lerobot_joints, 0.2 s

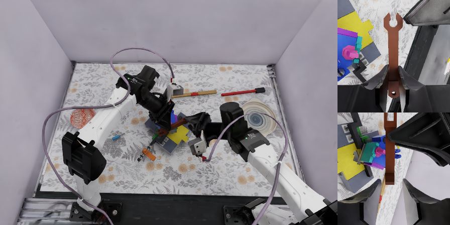R joints 26 76 56 -19 -43 -96, 304 -55 220, 21 86 -46, 47 33 82, 34. L joints -28 116 111 -72 47 21, 302 20 203, -19 -72 -67, -74 -34 57, 14. Camera -5 10 909, 46 2 -89, 2 -100 0
{"right_j1.pos": 25.7, "right_j2.pos": 76.4, "right_j3.pos": 56.2, "right_j4.pos": -19.4, "right_j5.pos": -43.5, "right_j6.pos": -96.3, "right_grip.pos": 37, "left_j1.pos": -27.6, "left_j2.pos": 115.9, "left_j3.pos": 111.2, "left_j4.pos": -72.1, "left_j5.pos": 46.8, "left_j6.pos": 20.9, "left_grip.pos": 15}

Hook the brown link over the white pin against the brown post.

{"right_j1.pos": 25.7, "right_j2.pos": 76.4, "right_j3.pos": 56.2, "right_j4.pos": -19.4, "right_j5.pos": -43.5, "right_j6.pos": -96.3, "right_grip.pos": 36, "left_j1.pos": -27.6, "left_j2.pos": 116.0, "left_j3.pos": 111.7, "left_j4.pos": -71.7, "left_j5.pos": 47.4, "left_j6.pos": 20.6, "left_grip.pos": 0}
